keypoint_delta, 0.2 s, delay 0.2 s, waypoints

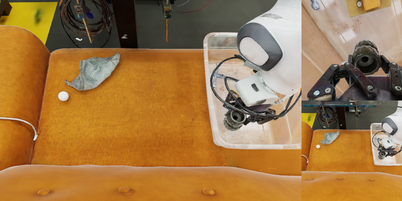R 283 596 231, -8 100 -5, 87 4 -49, 61. Camera 657, 0 90 44, 100 0 0

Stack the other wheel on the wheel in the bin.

R501502497517503492491499507
